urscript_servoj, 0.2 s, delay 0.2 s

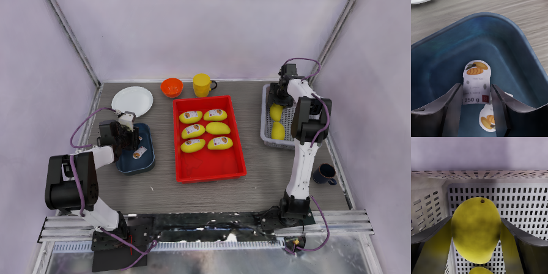R joints -11 132 107 -37 3 5, 517 -410 44, 45 -13 -89, -28 -96 0, 55. L joints 1 94 40 14 16 13, 394 272 50, 74 -26 -62, -34 -94 0, 36. Camera -162 21 923, 52 -6 -85, -11 -99 0
servoj([-0.1996, 2.3094, 1.8719, -0.6499, 0.0449, 0.0791]) # right
rq_move(95) # right
servoj([0.0138, 1.6471, 0.7048, 0.2449, 0.2750, 0.2295]) # left
rq_move(151) # left

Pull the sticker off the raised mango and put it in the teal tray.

servoj([-0.1996, 2.3100, 1.8686, -0.6450, 0.0447, 0.0790]) # right
rq_move(62) # right
rq_move(87) # left
